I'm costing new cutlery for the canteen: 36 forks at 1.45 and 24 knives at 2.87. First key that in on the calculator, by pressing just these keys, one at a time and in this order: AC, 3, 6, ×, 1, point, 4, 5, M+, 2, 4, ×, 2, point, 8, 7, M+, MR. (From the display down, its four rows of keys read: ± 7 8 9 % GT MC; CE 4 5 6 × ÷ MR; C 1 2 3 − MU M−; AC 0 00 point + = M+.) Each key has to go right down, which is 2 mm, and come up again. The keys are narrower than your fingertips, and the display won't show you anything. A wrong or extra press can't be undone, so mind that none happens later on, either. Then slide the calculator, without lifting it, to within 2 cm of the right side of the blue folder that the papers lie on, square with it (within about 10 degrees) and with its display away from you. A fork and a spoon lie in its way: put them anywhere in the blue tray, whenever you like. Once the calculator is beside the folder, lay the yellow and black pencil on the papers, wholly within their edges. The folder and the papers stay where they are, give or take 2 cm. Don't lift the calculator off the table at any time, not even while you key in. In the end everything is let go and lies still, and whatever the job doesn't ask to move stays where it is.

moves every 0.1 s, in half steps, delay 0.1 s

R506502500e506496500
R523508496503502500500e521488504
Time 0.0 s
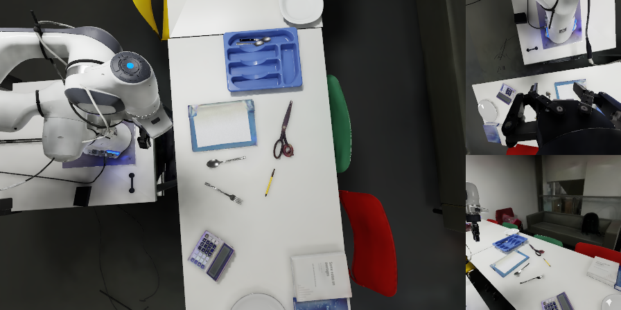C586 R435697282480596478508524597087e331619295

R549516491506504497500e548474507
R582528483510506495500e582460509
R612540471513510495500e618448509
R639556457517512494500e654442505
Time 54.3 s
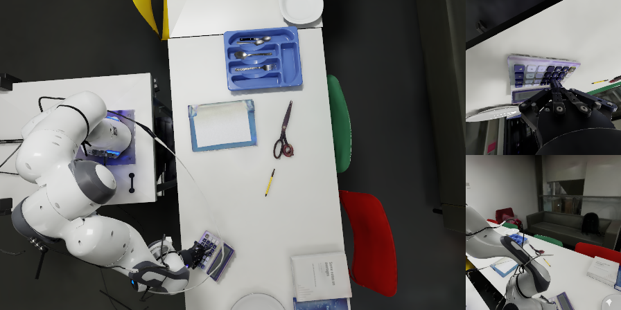C586 R477777165566575506519475595000e407642235

R507492498
R500500500500500500500
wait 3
R499480501503498500500
R499458501
R474460487
R445468473
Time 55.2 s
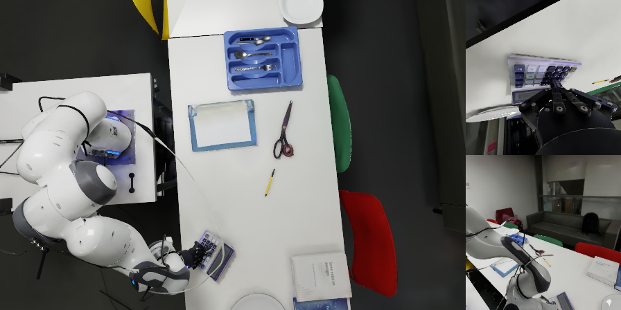C586 R477775163566575505519476595000e406642234

R420480466507498501500
R426488474508498500500
R424492473508496500500
R426494471507496501500
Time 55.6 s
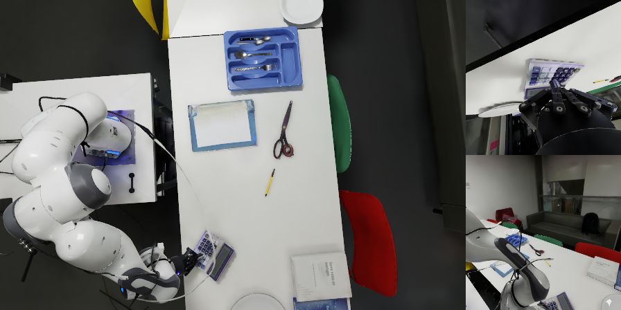C586 R467773157566575505520476595000e403641233

R423496466504494501500
R438496472504494501500
R471508481504494498500
R503520491503494500500
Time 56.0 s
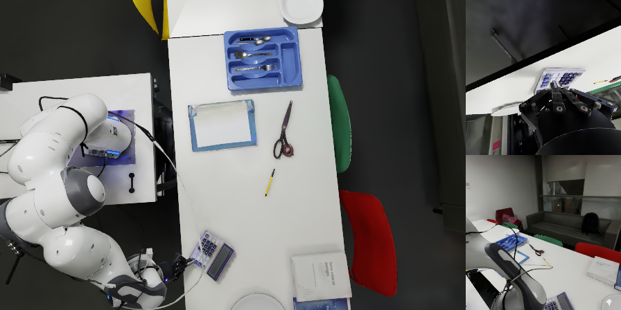C586 R457773152566575505521475595000e400641231

R516528498504494501500
R521532501504494501500
R514532500504494501500
R510530498
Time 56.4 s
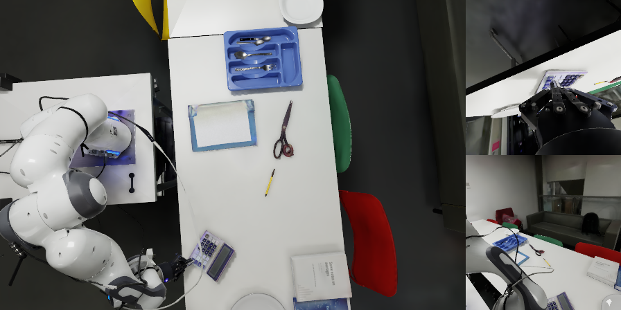C586 R458776152566575506520474595000e400643230

R506532497
R506534497
R506492497
R506456497
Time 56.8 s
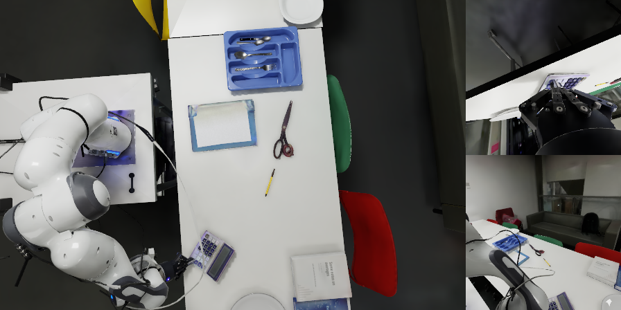C586 R459778152566575507520474594000e400645229

R522456523
R538460553
R543470571
R549480588
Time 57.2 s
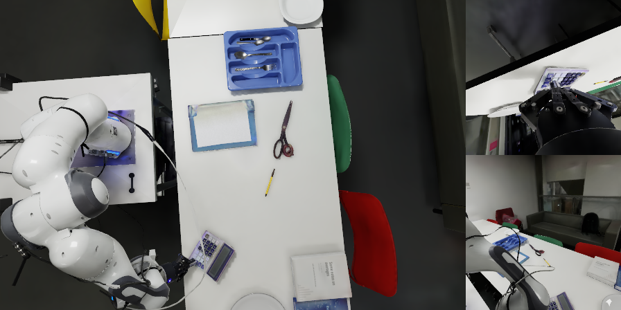C586 R463774154567574507517475595000e401643231

R548484592
R541484585
R532494560
R522504535
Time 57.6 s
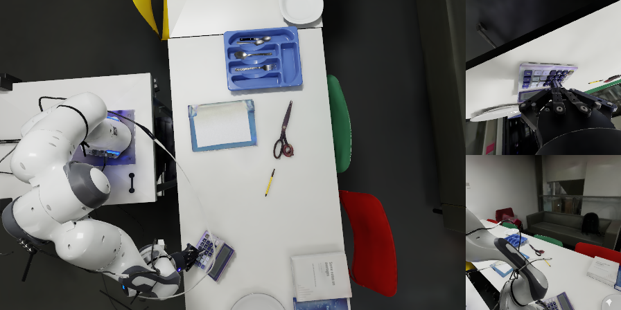C586 R472774165566575509517474595000e404640234

R513510515
R506516505
R503522503
R501526501
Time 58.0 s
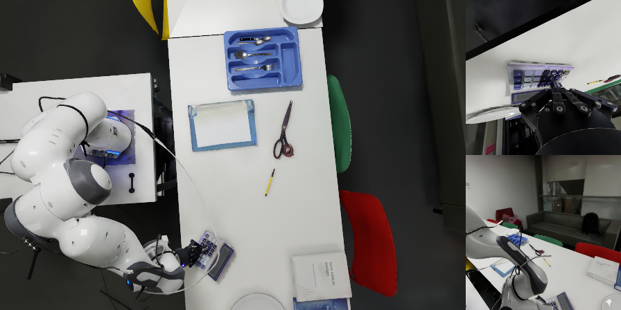C586 R473776167566575508518473595000e405640235

R503532500
R504536498
R505494494
R505456494
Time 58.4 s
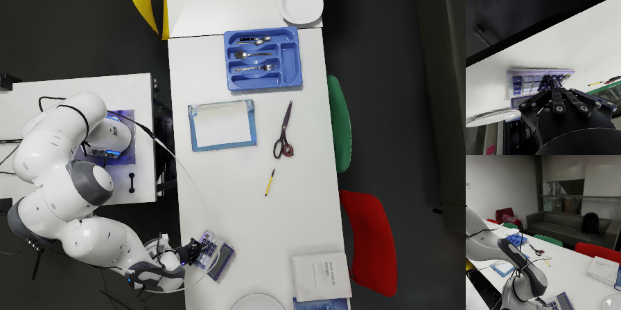C586 R473778168566575508519473594000e405641235

R520454505
R533456517
R537478521
R535502519
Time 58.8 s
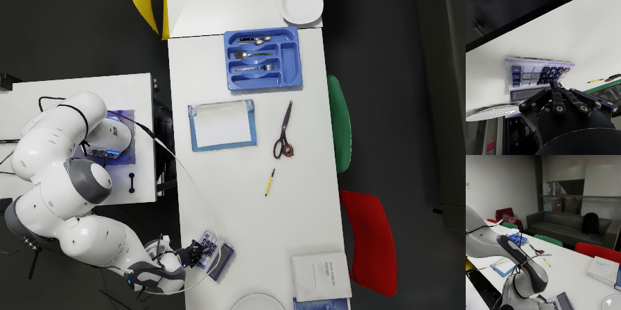C586 R477773167567574508517474595000e406639236

R520508514
R513516504
R508520500
R508526497
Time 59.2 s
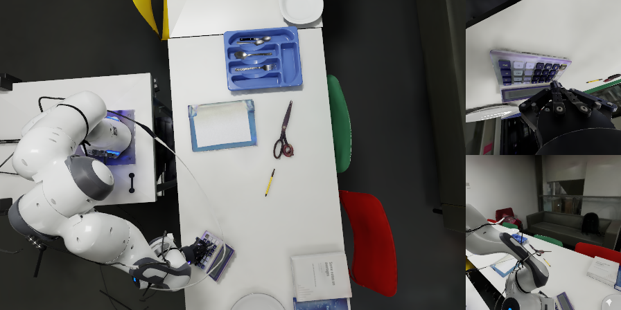C586 R479774170566575508517474595000e407640237

R508528494
R510522493
R510522493
R510520493
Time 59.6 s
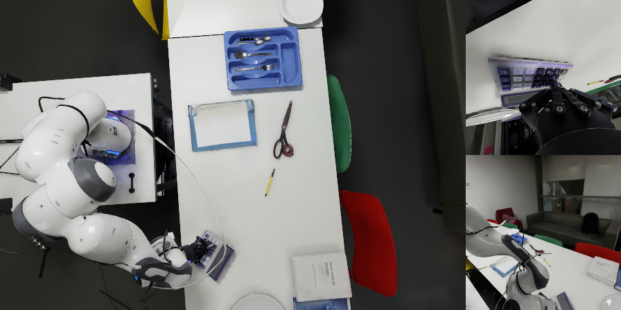C586 R479777170566575509518473595000e407641236

R508522494
R508526494
R507526496
R507526496
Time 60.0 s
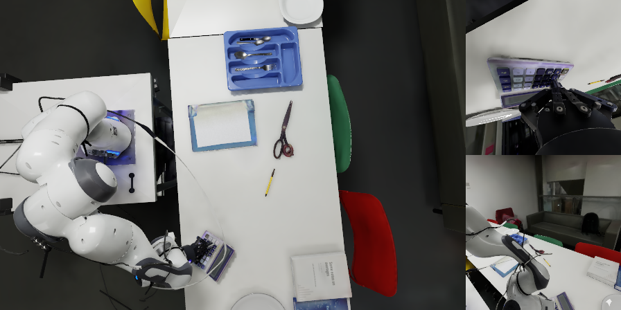C586 R480777170566575508518473595000e408641236

R507526496
R507526496
R504526496
R504526496
R504526496
R504526496
R504492496
R504458496
R486458474
R465462453
R459472456
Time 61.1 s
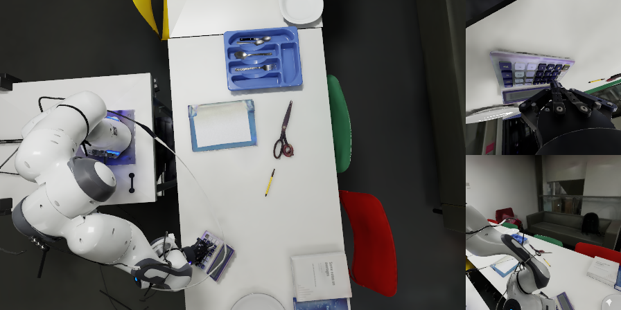C586 R479774166566575507518475595000e407641236

R447484448
R443490444
R453492453506498500500
R481508468507498501500
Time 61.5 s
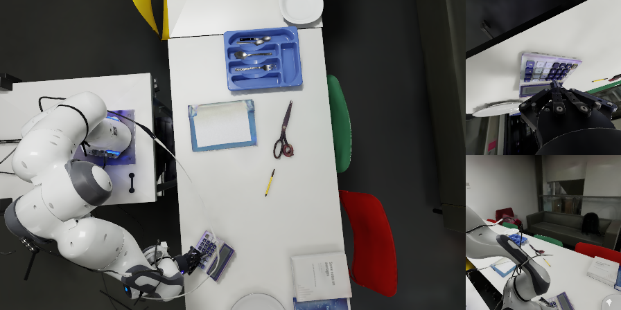C586 R471771158566575505519476595000e404641234

R507522484507498501500
R520532497506496503500
R523534499506496503500
R517532499506496503500
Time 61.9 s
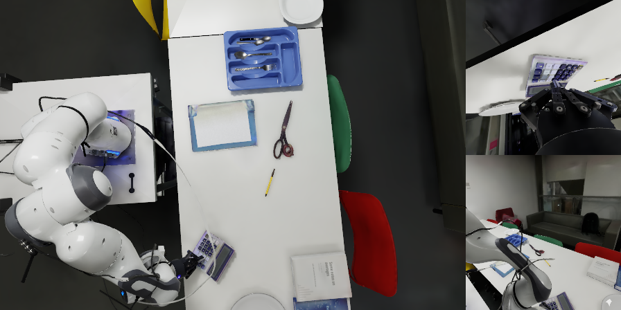C586 R471774156566575506519476595000e404643232

R513530498506498503500
R508532497
R506534497
R506492497
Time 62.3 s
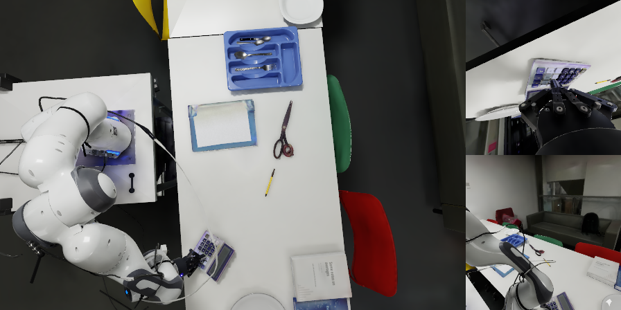C586 R472777156566575507519475595000e405645231

R504458498
R501460528
R493466562
R485478595506498503500
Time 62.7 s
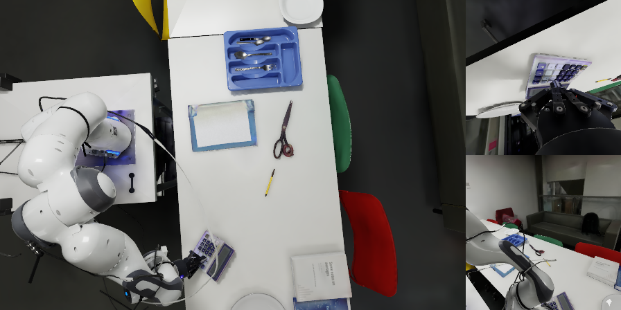C586 R473774156567574506519475595000e405643232

R484486590
R493498562
R505506535
R510510518
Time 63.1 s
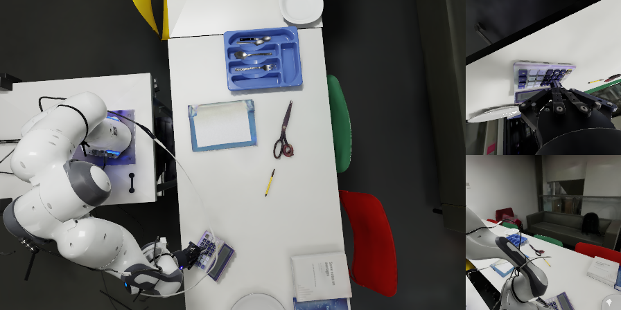C586 R472775166566574508518473595000e404640235

R510516510
R507522507
R503526503
R501532501
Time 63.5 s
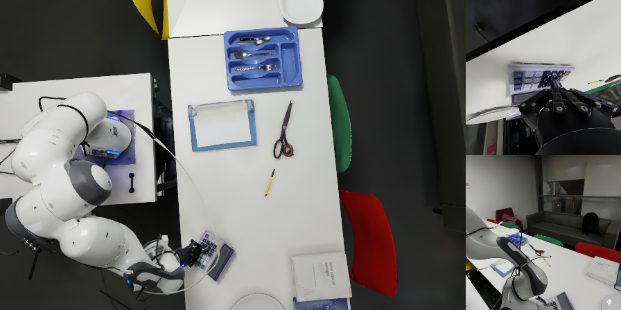C586 R473776167566575508518473595000e405640235

R504536498
R506494497
R506456497
R476460491
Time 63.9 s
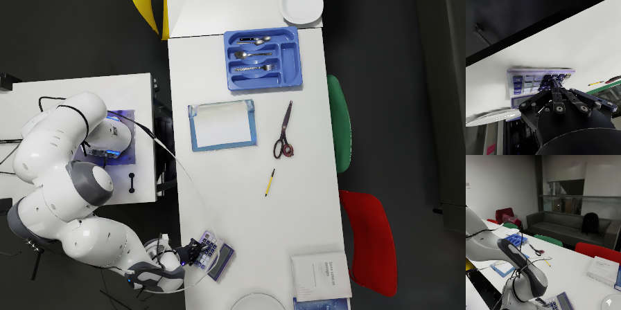C586 R473777167566574508518473595000e405641234

R450464492
R429478494
R435488505
R465498511504496501500
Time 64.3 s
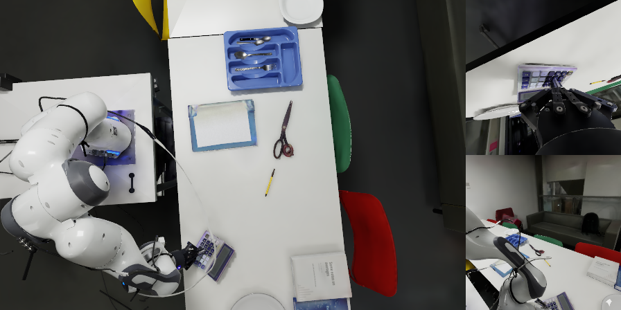C586 R467775163566575505521475595000e403639235

R495506514504494501500
R506504517503494500500
R510510515503494500500
R509518511503494500500
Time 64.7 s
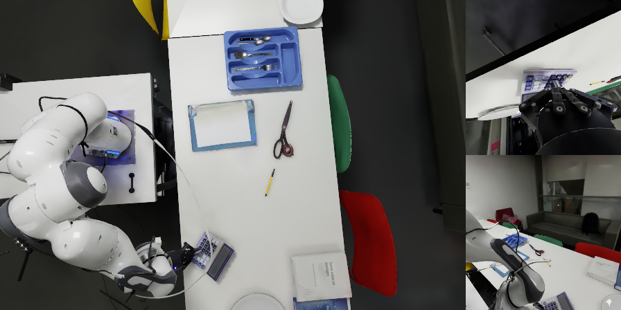C586 R467775164566575506521475595000e402639234

R506524508503494500500
R506526505
R507520501
R507518498
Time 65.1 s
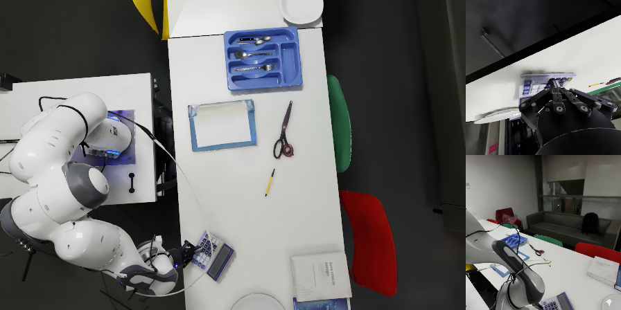C586 R466778165566575507520474595000e403640234

R508518497
R508522497
R508524497
R508524497
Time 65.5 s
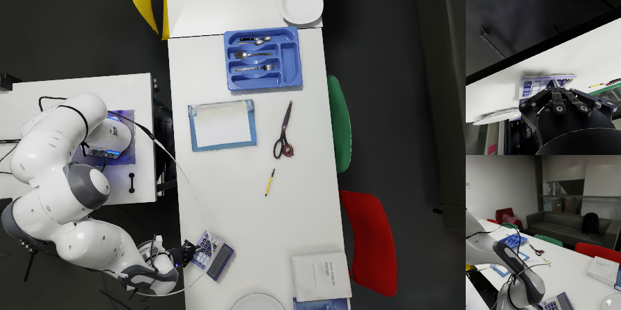C586 R466779165566575507519474595000e403641233

R508524497
R508524497
R508524497
R508524497
R508524497
R508524497
R508524497
R508490497
R508456497
R538452492
R565454489
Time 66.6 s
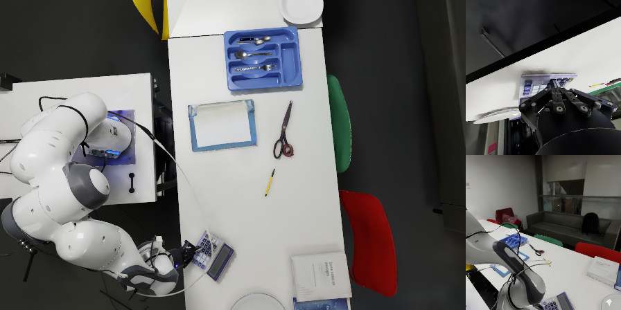C586 R467776164566575506519475595000e404640234

R586462490
R576476495506498503500
R558500494504498504500
R538522492503500506500
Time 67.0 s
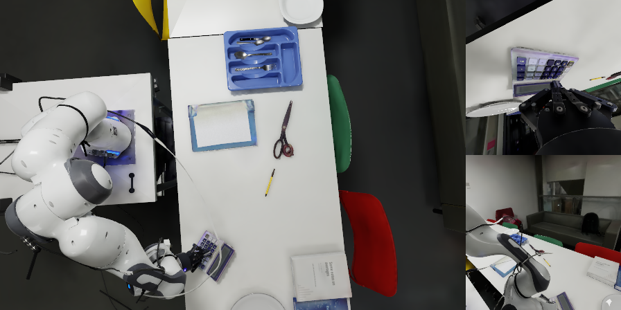C586 R479770163568573507518475595000e406640235

R522536491504500507500
R517540491504500507500
R511538491504500504500
R508534491
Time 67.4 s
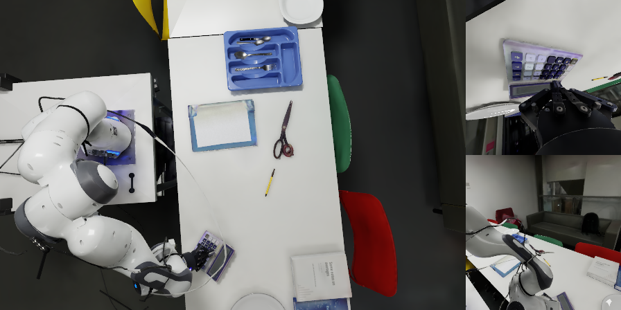C586 R481775163567574507518475595000e408643234

R507534493
R507536493
R507494493
R504458496
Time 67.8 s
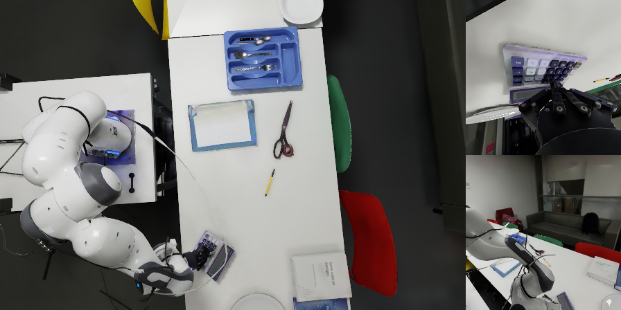C586 R482777162567574508518474595000e408644233

R502460516
R498464540
R503486541503500506500
R510506536503500506500
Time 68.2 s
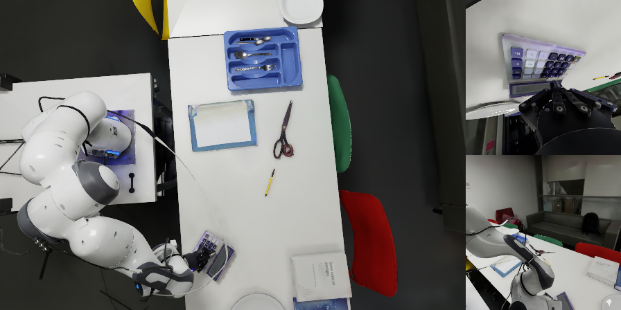C586 R483773164567574507517475595000e408643234

R512514522503500506500
R512518514
R507522507
R503526503
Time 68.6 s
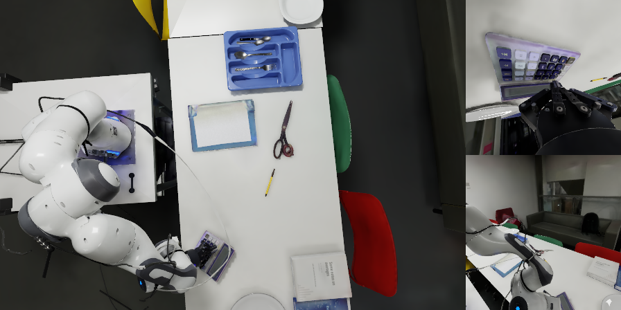C586 R484775166566575508517475595000e409643235

R503532500
R504536498
R507494496
R506458497
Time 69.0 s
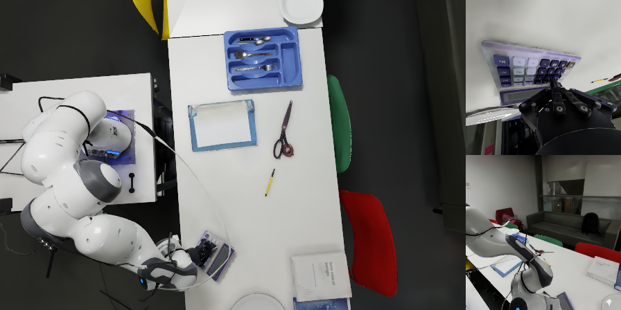C586 R484777167566575508518474595000e409643235

R478460482
R450466472
R425478468
R408490469506500503500
